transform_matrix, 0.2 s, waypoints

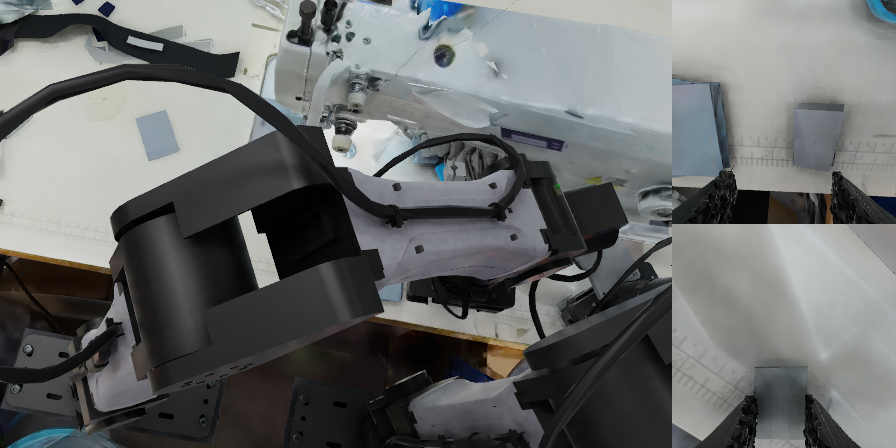R 165 -342 14, 10 8 -99, 63 -78 0, 25. L 160 -170 42, 0 -1 -100, 4 -100 1, 48. Camera -3 -2 708, 30 -7 -95, 17 -98 12
right matrix: 0.772 0.627 0.101 0.165 0.622 -0.779 0.084 -0.342 0.131 -0.002 -0.991 0.014; gripper: 0.025
left matrix: 0.999 0.042 0.000 0.160 0.042 -0.999 -0.012 -0.170 0.000 0.012 -1.000 0.042; gripper: 0.048

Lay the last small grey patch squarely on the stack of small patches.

right matrix: 0.772 0.627 0.101 0.165 0.622 -0.779 0.083 -0.342 0.131 -0.002 -0.991 0.014; gripper: 0.020
left matrix: 0.988 0.152 0.021 0.155 0.152 -0.988 -0.004 -0.129 0.020 0.008 -1.000 0.064; gripper: 0.049
